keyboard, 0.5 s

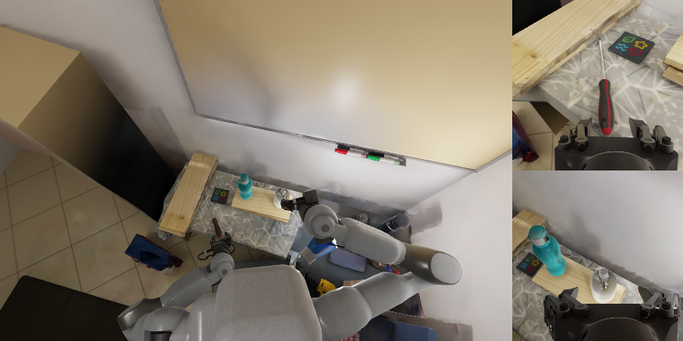R 135 984 353, -15 82 55, 96 0 26, 89. L -204 1291 264, -21 76 61, 94 -2 35, 56. Camera 1342, -1 90 43, 100 2 0

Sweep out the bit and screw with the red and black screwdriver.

L> a3 f1 w6 k3 q3 x1
